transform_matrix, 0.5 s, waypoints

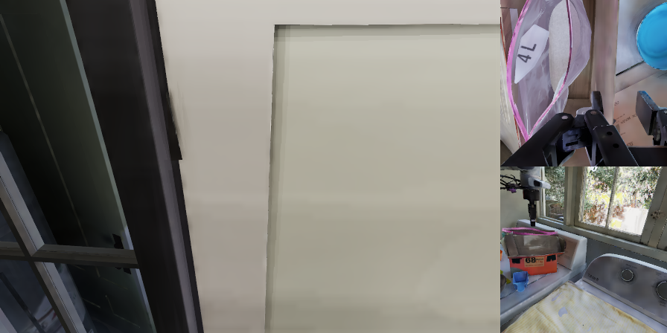R 558 228 254, -1 0 -100, 40 92 0, 36. Camera -187 -1413 1011, -18 86 -48, 98 21 0
matrix: -0.916 0.401 -0.006 0.558 0.401 0.916 0.002 0.228 0.006 0.000 -1.000 0.254; gripper: 0.036

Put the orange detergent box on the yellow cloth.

matrix: -0.918 0.397 -0.001 0.553 0.397 0.918 0.002 0.225 0.001 0.001 -1.000 0.206
